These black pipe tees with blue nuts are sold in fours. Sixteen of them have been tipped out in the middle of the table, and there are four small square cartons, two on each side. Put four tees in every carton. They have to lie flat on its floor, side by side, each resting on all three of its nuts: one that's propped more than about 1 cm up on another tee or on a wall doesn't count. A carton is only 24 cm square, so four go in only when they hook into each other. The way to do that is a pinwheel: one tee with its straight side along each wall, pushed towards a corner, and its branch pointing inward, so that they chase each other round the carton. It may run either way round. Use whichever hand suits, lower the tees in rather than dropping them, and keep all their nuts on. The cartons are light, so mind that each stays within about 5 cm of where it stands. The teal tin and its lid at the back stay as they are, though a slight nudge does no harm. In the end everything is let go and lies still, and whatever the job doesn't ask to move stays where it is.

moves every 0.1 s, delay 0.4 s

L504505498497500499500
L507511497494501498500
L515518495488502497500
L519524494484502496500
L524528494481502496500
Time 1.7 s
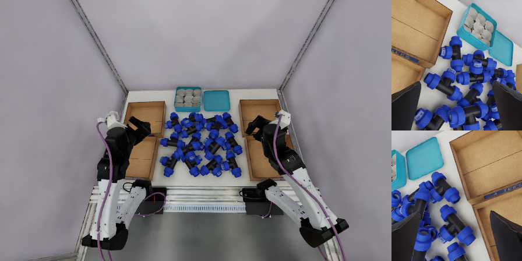C560 R568679352514537592591533473087 L431669350495536593583450524086

L526525493480501495500
L526521493481499496500
L526520493482498497500
L526521493483497498495
L525522493483497500495
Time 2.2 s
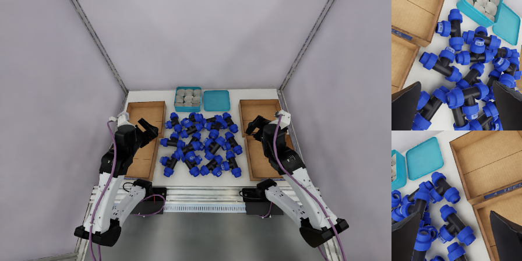C560 R568679352514537592591533473087 L440679348505553585584452525086

L524520494484496501491
L525519495484496503494
L525519495485496504500
L525519495486496506500
L525520495487496507500
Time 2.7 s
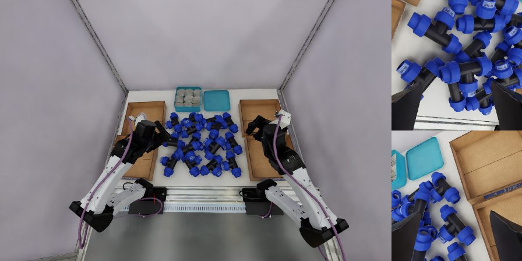C560 R568679352514537592591533473087 L455692344510575565585459533080

L524518495488496508500
L524519496489496510500
L523519497490496512500
L514512498494496510500
L510508499496496509500
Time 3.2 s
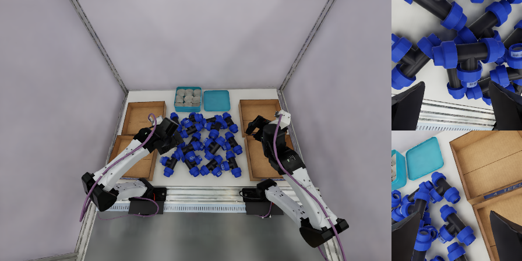C560 R568679352514537592591533473087 L468703341505589546588475539077

L506505500498497508500
L507505501498497509500
L507506500498498509500
L502503500499498508500
L500500502501498507500
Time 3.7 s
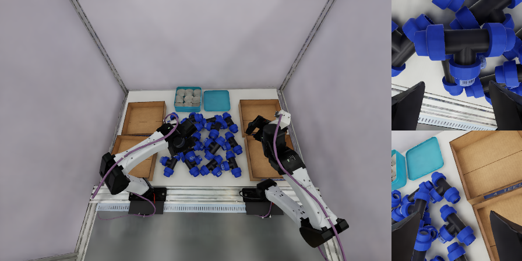C560 R568679352514537592591533473087 L477711339496594534590489542077

L499497503502498506500
L500498503501498506500
L500500502501499506500
L500500502501499506500
L500500502501499506500
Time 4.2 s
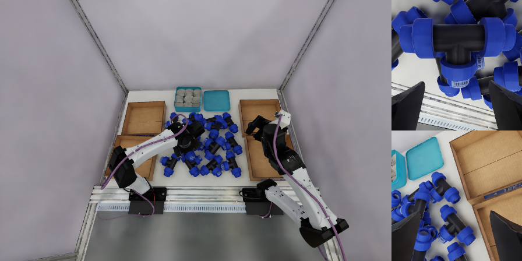C560 R568679352514537592591533473087 L482715339491595531591494542077

L498497503501499505500
L496496504502499505500
L493495503502499505500
L493494503502499505500
L493494503502499504500
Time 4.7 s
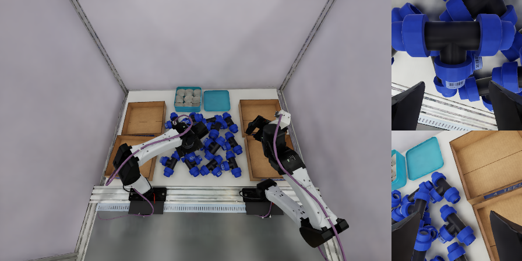C560 R568679352514537592591533473087 L484717338489595530591497542077

L493494503502499504500
L494496503502499504500
L495497502501499503500
L497499501
hold
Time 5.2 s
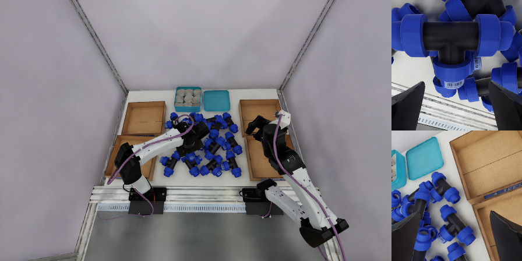C560 R568679352514537592591533473087 L484716339488595530591499542077

hold
hold
hold
hold
R498501501499499499500 L502501497496500498500
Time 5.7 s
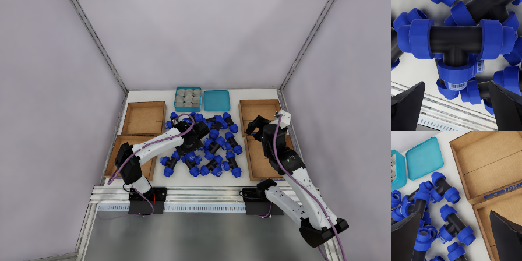C560 R568679352514537592591533473087 L483716339484594531590501543077

R496503502498498498500 L503500494493500496500
R492505504496496495500 L505500491487501493500
R489507506494494493500 L505500488482502490500
R485507507493491491500 L504501490481502489500
R484504507493490491500 L504501491482503489500
R483499507495489491500 L506508493488503491500
R483496507496489492500 L507514495493504493500
R482496507496489491495 L507527496496503495500
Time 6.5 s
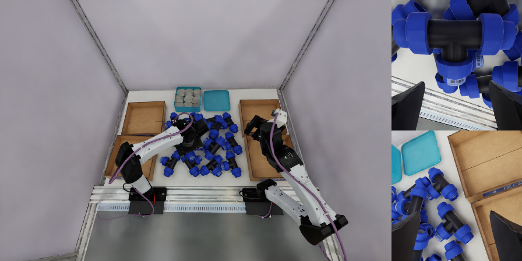C560 R566683354513543590593526474087 L483716338489597521590500544077

R482495507496489491495 L504540496496503497500
R482495508496488491491 L503541496496502497500
R483497508495488491494 L504537497497502497500
R483498508495488492495 L504527498498502496500
R482497508495488492500 L503521497498502496500
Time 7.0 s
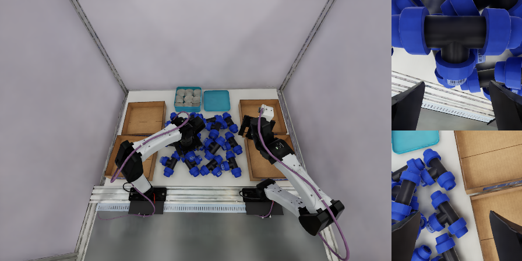C560 R560688357508552585598513483082 L483721337493599513590501543077

R481497507495488492500 L502514497498502497500
R481497507495487492500 L502511497497501497500
R481498507495487492500 L501508496497501498460
R482498508495487492500 L501507496497501498460
R482498508495487492500 L500506495497501498460
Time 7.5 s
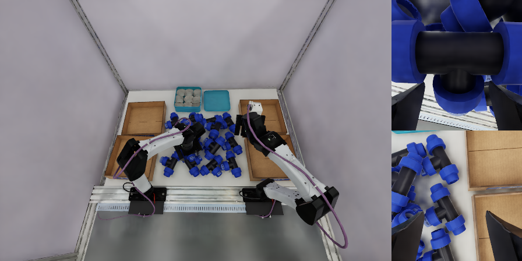C560 R554692360503560580600501495077 L483730337493599512591501543077

R481498508496487492500 L500506495497501498460
R481498508496487492500 L498499493496501499460
R481498508496486492500 L496491492495501500460
R481498508495486493500 L496479493496501500490
R481499508495486493500 L497467494497501500490
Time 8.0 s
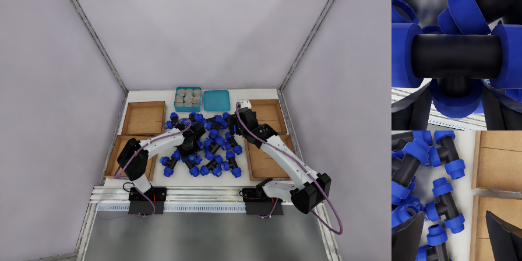C560 R549696363499568573599491509077 L484731337493599513591501542055

R480499508495486493500 L490461497497503499490
R480500507495486493500 L483458503499504498490
R480500507495486493500 L470467506500505497490
R481500507495486493500 L461473507501507497490
R481500507495486493500 L457479507501509497490
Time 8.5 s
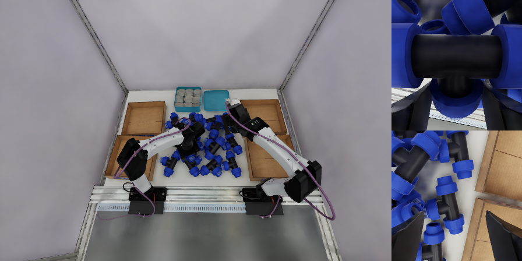C560 R543699366496574567596484523077 L483728336493599509591502542055

R481500507494486493500 L454487503500511498490
R481500507494485494500 L453492501499512499490
R481501507494485494500 L454493502500512499490
R481502506494485494500 L456492503501513498490
R480502506494485494500 L457491505502513497490
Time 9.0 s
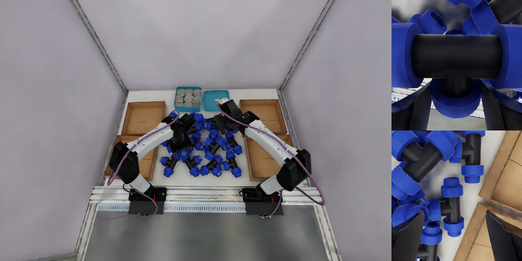C560 R537703369493581559589479540077 L470721340497600508592500538055

R480502506494485494500 L457492505503513497490
R481502505494485494500 L457492505503513498490
R481502505493485494500 L458493506504514498490
R481502505493485494500 L459493508504514498490
R481503505493484494500 L459494509505514498490
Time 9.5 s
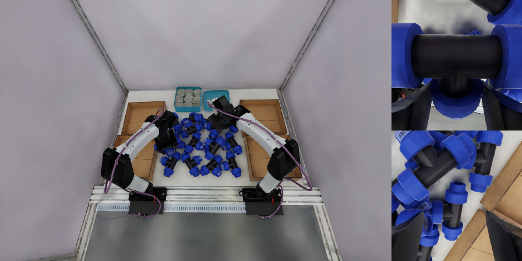C560 R531707373491586550580477555077 L452721342498600505595501530055

R482504503493484494500 L459494510505514498490
R482504502492484494500 L459494510506514498490
R482503503492484495500 L459493510507514498490
R482504503492484495500 L459494511507514499490
R483505502492484495500 L459495512507514499490
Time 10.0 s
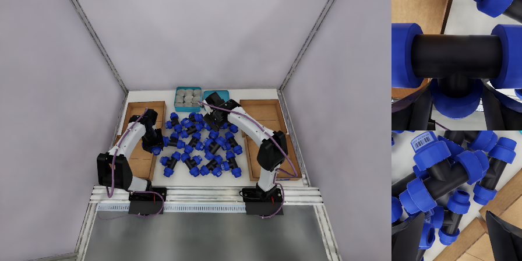C560 R525710376490591541571477567077 L436721344499600505598500522055

R483506501492484495500 L459496513507514500490
R482507500491484495500 L458497515507514500490
R482509501492484495500 L458497517508514501490
R483511500492485495500 L459495520509513501490
R488508497493488496500 L469492521509511502490
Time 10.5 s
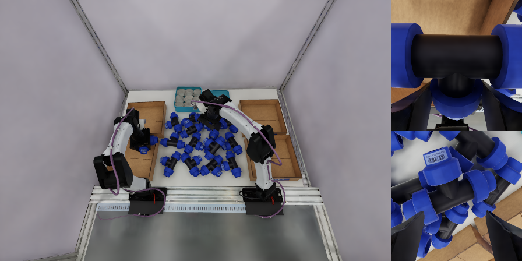C560 R519714381490595531556480580077 L417722346501600508599498511055

R491504496495491497500 L473491522510510502490
R494501496496493499500 L477492520509509502490
R494498497498494499500 L478493518509508502490
R493499498498494500500 L478493518508506502490
R493499498498495500500 L483492518508505502490
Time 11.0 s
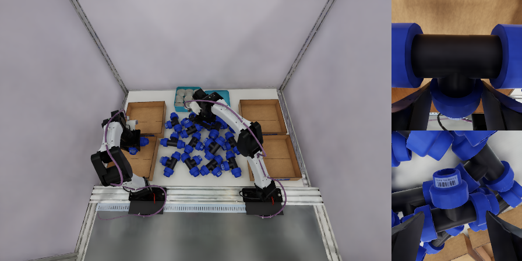C560 R513720383491597521544484588077 L404725348502600509600498501055

R494499497498496500500 L487492517508504501490
R495497496499497500500 L489493516507504501490
R496496495499497500500 L490494514507503501490
R496495495 L490496514506503501490
R496495495 L490497513506502501490
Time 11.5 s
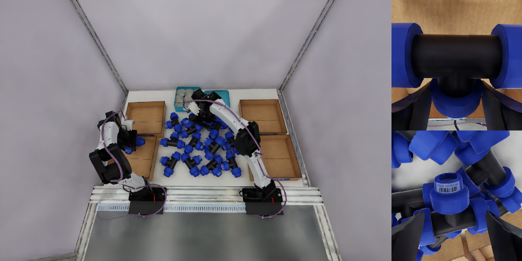C560 R512721384491598520541485590077 L398726349501599511600499495055

R496496496 L491497512506502501490
R497497497 L494495511506501500490
L496494511506501500490
L498494509505501500490
L498494509505501500490
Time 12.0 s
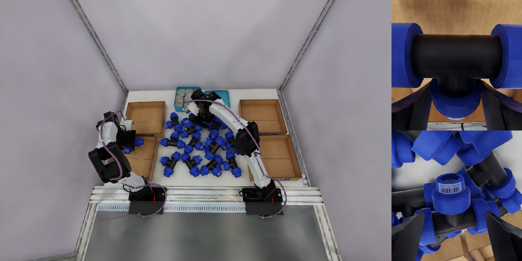C560 R511720383491598519539486591077 L395728350501599512600500492055

L498494509504500500490
L498494508504500500490
L498494507503500500490
L498494506503500500490
L498494505
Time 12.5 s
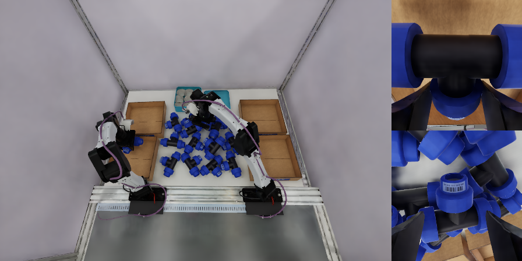C560 R511720383491598518538486592077 L394728351501599514600500492055

L499496503
hold
hold
hold
hold
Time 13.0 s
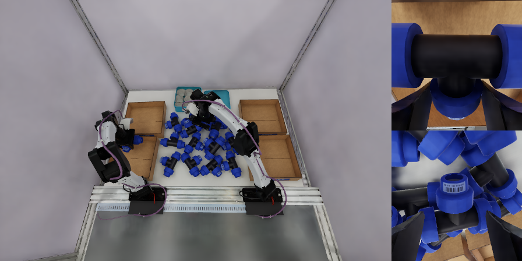C560 R511720383491598518538486592077 L394727352502599516600500492055

R497503503501499500500 L499502501502499501490
R495506505501497500500 L498505502504498502490
R495518507502497500500 L498516503504498502490
R495529509502497500500 L499527501504498501490
R498534507 L502535500
R501533504500499500500 L502537501500499500490
R501525504 L502534504
R502517504501500500500 L502533503
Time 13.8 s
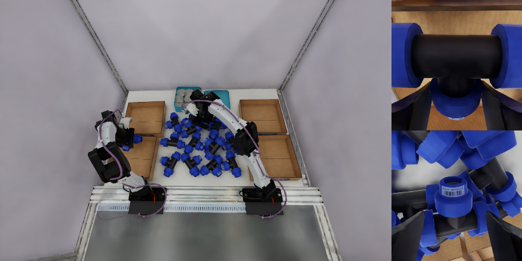C560 R511722384490598519537486592077 L393728354500598520600501492055

R501511503 L504528499498499499490
R502507502 L505523496
R503507501 L506517496
R504507500 L506514495
R505507499 L506512495497499499514
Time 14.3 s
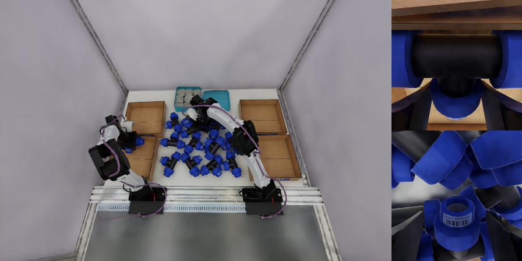C560 R510732384491598518535486593077 L393739355500598521600502492055

R504505499 L506512495497499499509
R503502500 L506512495497499499508
R501499501 L506512493497499498500
R501498501 L506511492496499498500
R501498501 L506508492496499498500
